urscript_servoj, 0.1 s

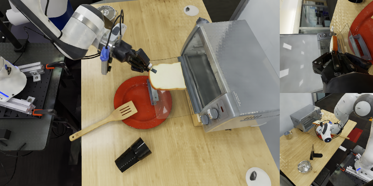R joints 0 17 7 -136 -135 121 70, 641 -50 179, 84 -50 -22, -19 11 -98, 9. Camera 580 -418 747, 1 44 -90, 100 -2 0
servoj([0.0027, 0.2906, 0.1193, -2.3716, -2.3556, 2.1205, 1.2144])
rq_move(229)

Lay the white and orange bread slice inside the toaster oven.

servoj([-0.0036, 0.4624, 0.1208, -2.1431, -2.3794, 2.1753, 1.1680])
rq_move(254)
